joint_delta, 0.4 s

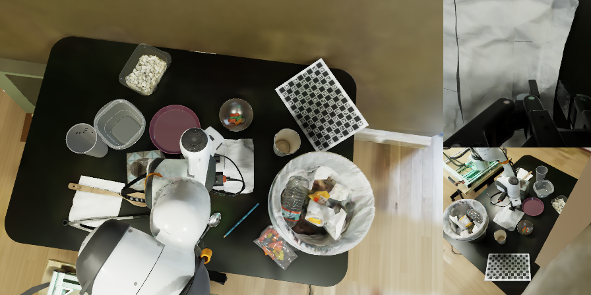R joints -34 40 17 -124 -31 159 -4, 523 -113 19, 0 1 -100, -22 98 1, 26. Camera 340 -230 1188, 21 5 -98, 20 -98 0

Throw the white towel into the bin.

R516505483499492511520474
